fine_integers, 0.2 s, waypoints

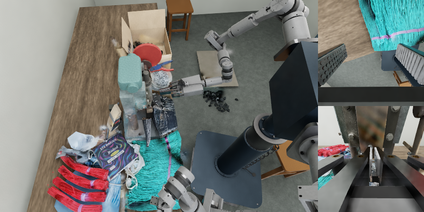R 499 -57 210, 93 32 -20, 32 -95 0, 5. L 370 434 140, -2 -1 -100, -2 -100 1, 81. Camera 380 483 950, 13 -52 -85, -97 -24 -1
49920,-5708,21024,-22568,-3715,-18337,480,37009,43396,14034,31294,-265,-261,8060

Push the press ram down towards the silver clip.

49970,-5577,23201,-22185,-3639,-18680,0,37007,43397,14033,31286,-259,-261,8060
